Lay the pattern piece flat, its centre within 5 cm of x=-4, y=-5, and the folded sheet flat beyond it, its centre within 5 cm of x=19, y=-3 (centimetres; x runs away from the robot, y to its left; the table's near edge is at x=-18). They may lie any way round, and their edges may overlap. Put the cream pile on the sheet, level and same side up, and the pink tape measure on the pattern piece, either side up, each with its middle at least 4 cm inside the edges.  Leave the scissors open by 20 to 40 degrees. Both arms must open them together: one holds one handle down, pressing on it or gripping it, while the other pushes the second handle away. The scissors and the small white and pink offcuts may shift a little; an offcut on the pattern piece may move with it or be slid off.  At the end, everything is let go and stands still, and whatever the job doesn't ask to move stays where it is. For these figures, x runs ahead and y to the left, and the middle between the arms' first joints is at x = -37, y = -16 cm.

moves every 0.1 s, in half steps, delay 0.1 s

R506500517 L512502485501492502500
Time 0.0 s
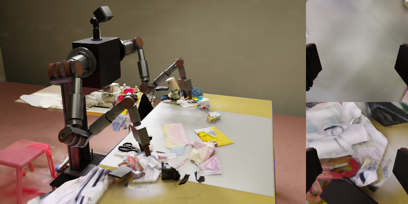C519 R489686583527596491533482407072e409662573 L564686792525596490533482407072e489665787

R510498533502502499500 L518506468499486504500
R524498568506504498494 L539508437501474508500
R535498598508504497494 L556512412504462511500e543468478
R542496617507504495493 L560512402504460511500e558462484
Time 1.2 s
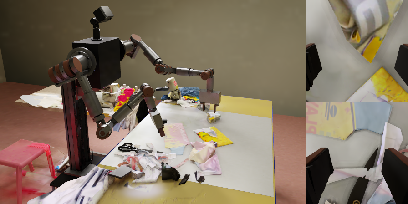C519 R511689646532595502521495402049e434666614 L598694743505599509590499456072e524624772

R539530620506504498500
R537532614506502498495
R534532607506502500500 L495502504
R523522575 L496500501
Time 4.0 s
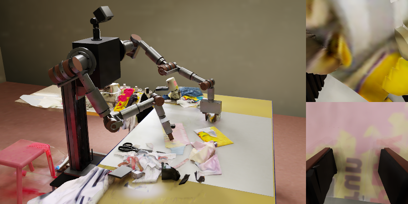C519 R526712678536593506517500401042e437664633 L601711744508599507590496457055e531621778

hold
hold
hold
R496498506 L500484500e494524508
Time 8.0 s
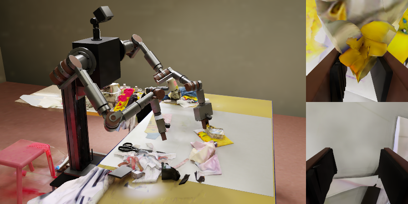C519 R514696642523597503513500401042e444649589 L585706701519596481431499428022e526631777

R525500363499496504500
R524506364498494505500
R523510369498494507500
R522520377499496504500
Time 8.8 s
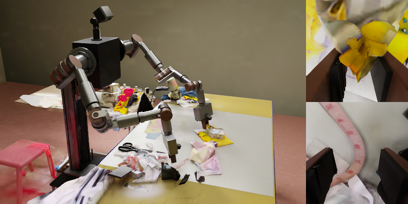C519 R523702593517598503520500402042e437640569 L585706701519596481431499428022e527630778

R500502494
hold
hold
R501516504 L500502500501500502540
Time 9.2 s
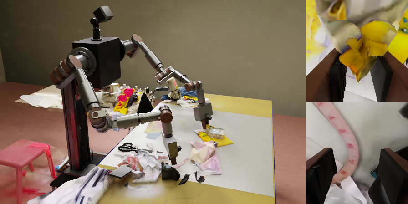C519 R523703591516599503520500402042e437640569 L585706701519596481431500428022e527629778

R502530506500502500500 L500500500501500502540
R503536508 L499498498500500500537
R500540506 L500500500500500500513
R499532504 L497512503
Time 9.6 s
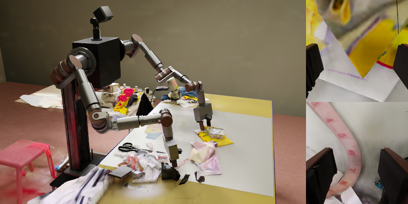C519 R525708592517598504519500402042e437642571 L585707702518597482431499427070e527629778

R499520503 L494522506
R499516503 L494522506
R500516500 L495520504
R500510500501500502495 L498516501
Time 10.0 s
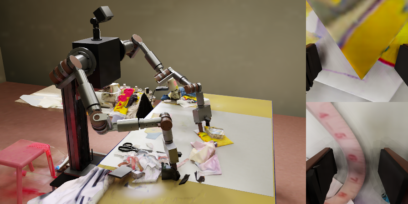C519 R525713592517598504519500402042e436644572 L583710703517597482431499428072e527631779

R498502501501502502495 L498514501
R501500502500500500492 L498508501
R499502503500500500492 Le507490502
R498500501500500500492 Le507490502
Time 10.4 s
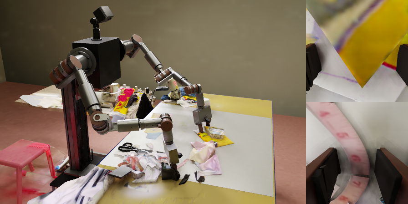C519 R525714592517599503519500402034e437644572 L583712702518597482431499428072e527631779

R500502500500500500492 L503502503
R500502500500500500492
R498500501500500500492
R496502501500500500492
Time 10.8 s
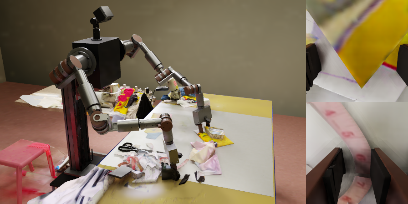C519 R525714592517598503518500402023e437644572 L583712702518597482431500428072e527630779

R500500500500500500492
R501500502500500500492
R500500500500500500493
R500500500500500500494
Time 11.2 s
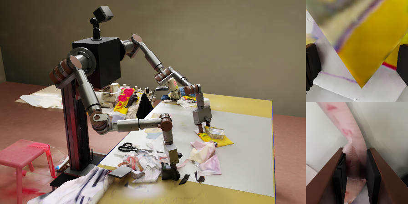C519 R525714592517598503518499402016e436644572 L583712702518597482431500428072e527630779

R501500502500500500495
R499482503500500500495 L493502509
R498464501500498500506 L485502516500502500500
R503442508 L470502530
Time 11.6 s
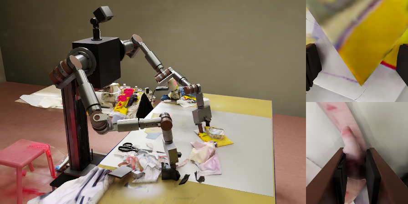C519 R524712593516599503519500402016e437643572 L583711702518596481430499428072e528633782

R502426512 L458504543500504500500
R503406533 L454506548502508499500
R502396548 L452506551503508501500
R505426579501488496500 L454504548501514502500
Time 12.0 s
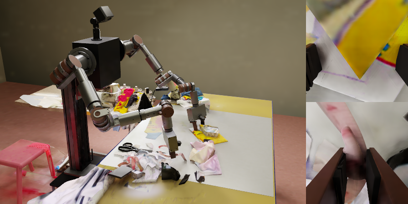C519 R523695597516599503519500402016e440639571 L574711711518596480428500431072e528642795

R505458609502476493500 L454504548500520500500
R500484623501474496500e528522554 L452504551500522500500
R499500621501474496500e525528563 L454506548501520502500
R499502628502474493500 L454504548501520502500e485528554
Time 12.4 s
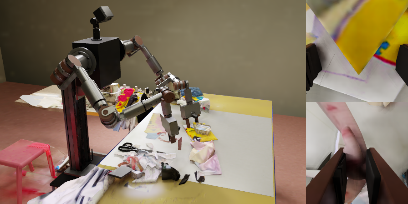C519 R524686620519598507534500406016e447639579 L564711721515596478419500441072e527649810

R498502624501474496500 L456504548500520500500e483528553
R498502624501474496500 L467504533500514500500
R499502628502474493500 L478504523503508501500
R498500624502474495500 L487490517
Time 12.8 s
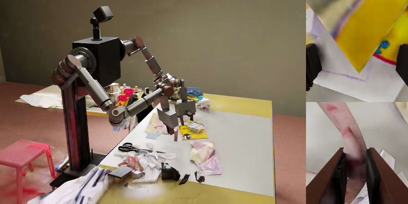C519 R523687647521597511552499414016e452643593 L556711729513596476412500452072e525653820

R498500626501474496500 L492474513
R498500626501474496500 L501454510
R497500627502472495500e516506586 L510438509
R498502624502474493500e512504587 L520420508
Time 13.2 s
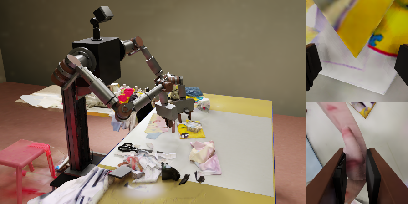C519 R523688674522596516568497426016e457643609 L554706733511597479411500454072e527651822

R497500627502474495500 L528406507
R496500625501474496500 L525428504
R496500625501474496500 L516454503e506490492
R498498624501474496500 L507480502e497502492
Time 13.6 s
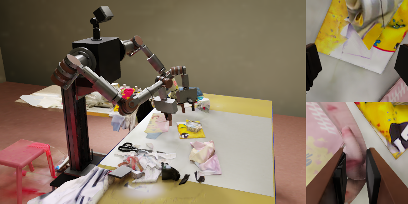C519 R523689700522595521581494441016e460642627 L559689735512597478412500453072e532645821

R498500624500474494500 L501496497
R496500625502474493500
R494498625502474495500
R492510607499474498500
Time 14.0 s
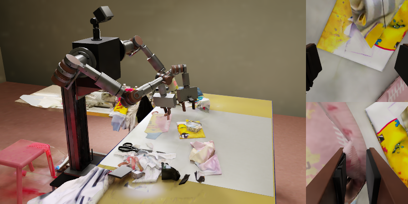C519 R523689727522594526590491458016e461635646 L560688735512597478412500452072e532645821

R492520590499474498500
R491538529498486501500
R492554467494498506500
R492560448494500508500
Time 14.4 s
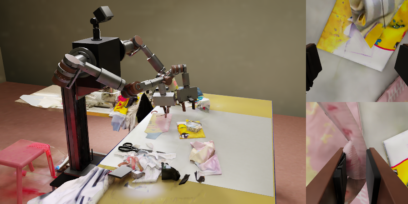C519 R522695739518594528595490471016e461629657 L560687735512597478412500452072e532645821

R493554445494500506500
R494550449494500506500
R495544457496500506500
R497532474
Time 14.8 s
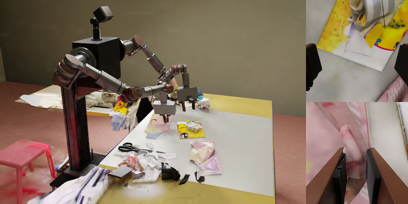C519 R521706728514596524596493471016e460634652 L560687735512597478412500453072e532645821

R500522487
R501510496
hold
hold
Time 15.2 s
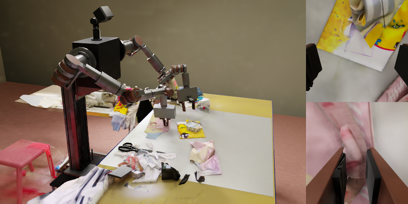C519 R520710725513597523596494471016e460636650 L560687735512597478412500453072e532645821

hold
hold
hold
R500500500500500500518
R500500500500500500518
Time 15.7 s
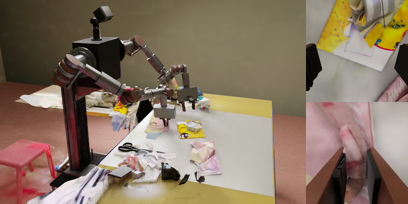C519 R520710725513597523596494471022e460636650 L560687735512597478412500453072e532645821

R500500500500500500505
hold
hold
hold
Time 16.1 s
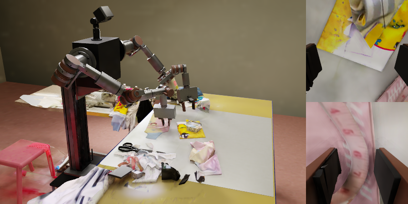C519 R520710725513597523596494471034e460636650 L560687735512597478412500453072e532645821

R500480500
R499460498
R479452471502500499500 L485500486497506499500
R461448446504500499500 L469500473494512500500
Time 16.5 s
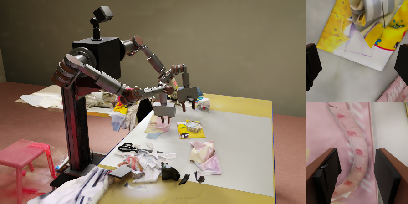C519 R519705724513596523596494472034e460637647 L559688735511597478412500453072e532645820

R446458421506498498500 L438502450490520501495
R438472403506500500500 L414502431487528500495
R433484396508498499500 L405504424487532500493
R429496396510498499500 L402504422485532501494
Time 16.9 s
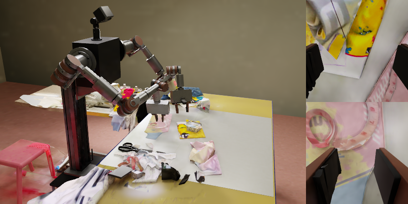C519 R507696708513595528596495473034e457645624 L545688723507595469405497469066e529649816

R425506393510500499500 L399502419485532501494e460534453
R429512396509498501500 L402502422485532501495e454536449
R429512396509498501500 L400502421486532503494
R428510394510500499500 L400504421486532503495
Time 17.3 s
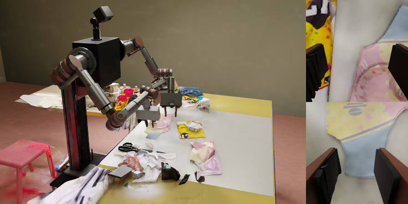C519 R491696686512592536597497474034e444652597 L523688706497591458400494494058e521655806

R427512397508498499505e401506385 L401504421485534501494
R425512393508498499505e395492385 L402502422485532501495e441528442
R425512393509500501500 L400504423484536502492e434528445
R423512392507498502500 L393508421482540502493
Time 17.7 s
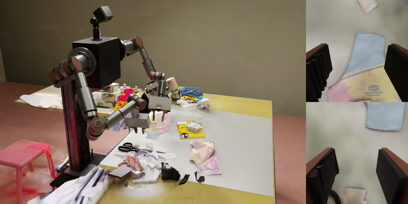C519 R475697665513589544597498476038e423651571 L502689688485585450403495522049e512658795

R426512395507498502500 L403512424487528500500
R428514394507500502500 L405516426492518501500
R445512424 L403518424494516502500e435504436
R462508448501500502500 L403520424494516500500e430500436
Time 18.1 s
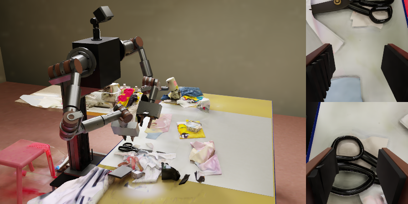C519 R461699645512586550597500477038e402639550 L481692672474580447409497541045e502659784

R480504475 L403524424492518501500
R494504489 L406526427492518503500
L432518448494512502500
Re506486494 L456510467498508501500
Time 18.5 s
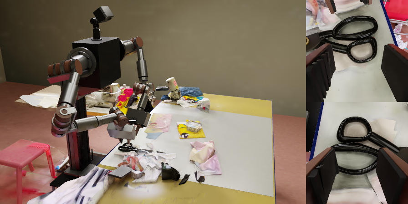C519 R457700640512585551597500477038e396633546 L462697656467577446415500552045e491658772

Re506486494 L479506484
L496498495
hold
hold
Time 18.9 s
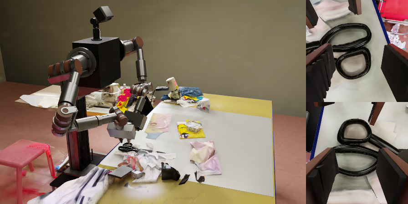C519 R457699640512585551597500477038e397632545 L458699653465577447416499554045e488656769

hold
hold
hold
hold
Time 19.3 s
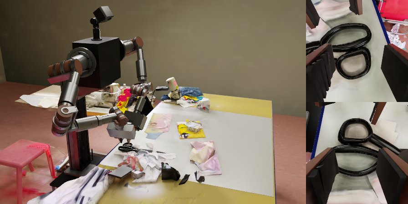C519 R457699640512585551597500477038e397632545 L458699653465577447416499554045e488656769

hold
R500504500500500500462 L489516500500500500491
R501506502500500500462 L478532499500500500491
R499510504500498500483 L477536502500500500489
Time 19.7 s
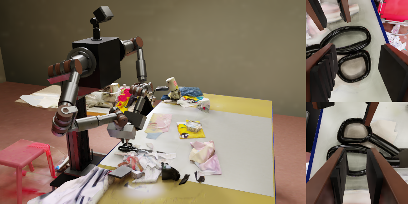C519 R457700640512585551597500477009e397632545 L456700652465577446416500555038e488656768

R498512507 L479536501500502500491
R498514507 L487532500
R498514507500496500500 L496526501
R498512507e510496499 L499524503
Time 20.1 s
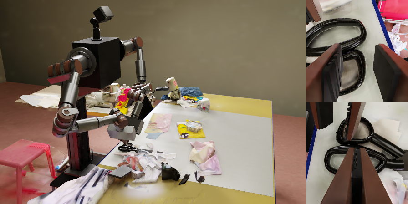C519 R457702641511585551598500478000e397634546 L453707652465577446416500555029e486657769

R499508504e509490497 L498522501
L500512500500500500472
L500502500500500500472
L500502500500500500489
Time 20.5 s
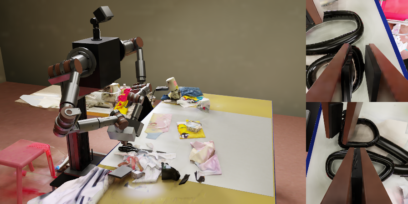C519 R456704642510585552598501480000e398634546 L452710652464576445416500555012e486658769

L500500500500500500490
L500500500500500500490
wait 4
R502512499 L501502502
R503526497 L501504502
R502526499 L500502500
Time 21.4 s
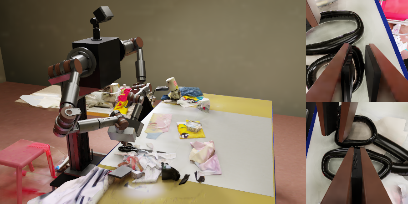C519 R457706642511585551598500479000e398634547 L452710652465576445416501555011e486658769

R499524503
R501514521502508499500 L509500518500510500490
R503504539500514500500 L519500536500522500490
R504500541500514500500 L526500537500524500490e516504515
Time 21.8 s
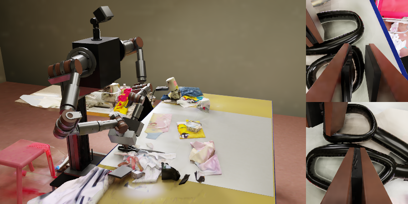C519 R458710644513585551597500475000e398637548 L452710654461576447421501561011e487658770

R508498540502514499500e515520518 L531502540502522499490e510506516
R499500509501506502500e508494497 L516500520500510500490
R491498482500496500500 L505500502
R488500466500488500500
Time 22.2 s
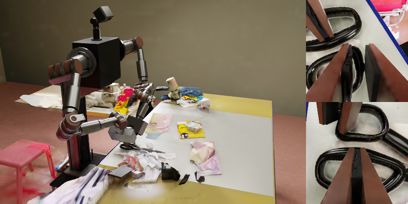C519 R458710649516585550595500469000e399640551 L456710660455576453429501570011e491658772

R487502462500484500500
R492502460500482500500
R493500458500480500500
R498500465498486501500 Le487506500
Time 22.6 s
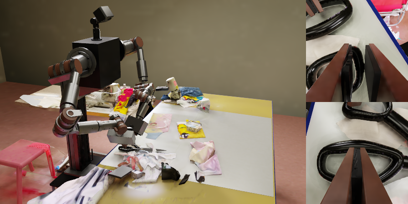C519 R456709642510584553598500482000e398634546 L457710660455576453429501570011e490658772

R501500472498490501500 Le487506500
R502500487500494500500
hold
hold
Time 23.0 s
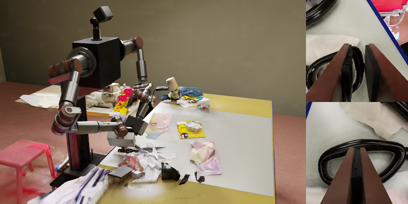C519 R456710636506585552599500488000e397631545 L457710660455576453428501570011e489659772

hold
hold
hold
hold
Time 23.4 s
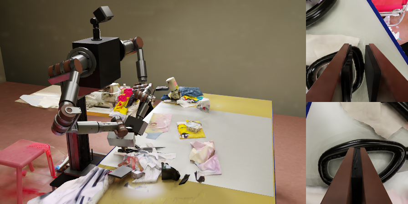C519 R456710636506585552599500488000e397631545 L457710660455576453428501570011e489659772

R500496500 L502498499500500500514
R500494500 L500496500500500500514
R500480500 L500478500500500500505
R500464500 L500462500
R499450490498500501514 L507450508502500499507
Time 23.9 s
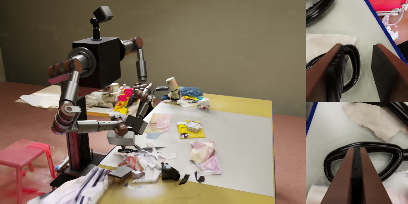C519 R455707637506585552599501488000e398629544 L456708661455576454429500570025e490659772

R499442479494500502512 L512442515506500498507
R496430453484500504540 L524426536513500495531
R492416431477500506540 L535416557523500492529
R496436442480500505539 L529434545516502492521
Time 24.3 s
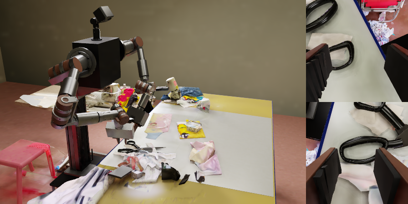C519 R453693629502589545599503488043e399620540 L460695668457582461429496570056e494656771

R501456461488500502520 L521456529511500494511
R502478482 L510476511
R502496495e504488499 L504492499
hold
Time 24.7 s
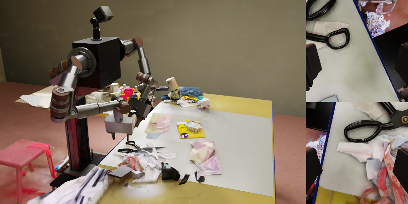C519 R453685622501592538599504488072e400613538 L464687674460586467428493569072e499652770

hold
hold
hold
hold
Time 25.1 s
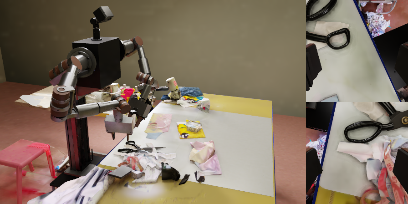C519 R453685622501592538599504488072e400612538 L464687673460586467428493569072e499651770

hold
hold
hold
hold
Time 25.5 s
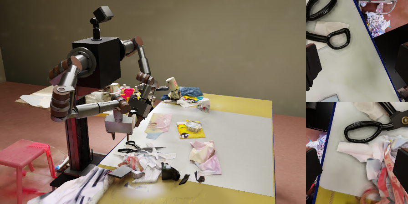C519 R453685622501592538599504488072e400612538 L464687673460586467428493569072e499651770

hold
hold
hold
hold
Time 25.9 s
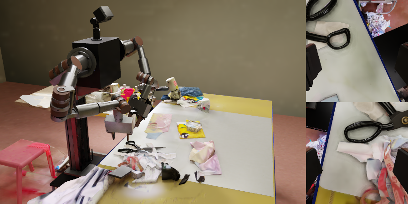C519 R453685622501592538599504488072e400612538 L464687673460586467428493569072e499651770

hold
hold
hold
hold
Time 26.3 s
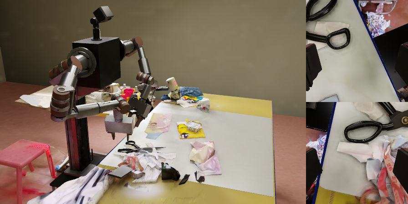C519 R453685622501592538599504488072e400612538 L464687673460586467428493569072e499651770

done
